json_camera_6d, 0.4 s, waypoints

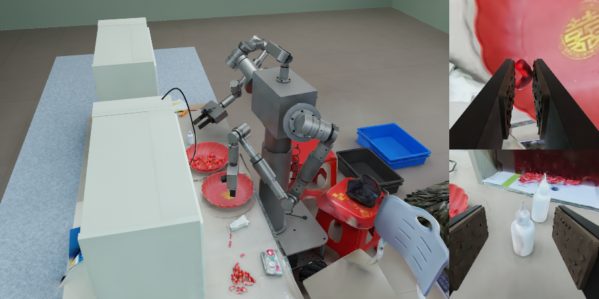R -150 -142 2234, -76 62 -21, -56 -46 68, 48. L 37 195 1780, 0 82 57, 9 -57 82, 12. Camera 1255, 0 -83 -56
{"right": {"position": [-0.150, -0.142, 2.234], "rotation": [-0.328, -0.636, -0.698, -0.564, -0.461, 0.685], "gripper": 0.048}, "left": {"position": [0.037, 0.195, 1.780], "rotation": [-0.996, -0.048, 0.074, 0.088, -0.566, 0.820], "gripper": 0.012}}

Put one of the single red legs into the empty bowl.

{"right": {"position": [-0.150, -0.142, 2.234], "rotation": [-0.329, -0.633, -0.701, -0.570, -0.459, 0.682], "gripper": 0.047}, "left": {"position": [0.036, 0.178, 1.870], "rotation": [-0.998, 0.035, -0.051, -0.062, -0.567, 0.821], "gripper": 0.000}}
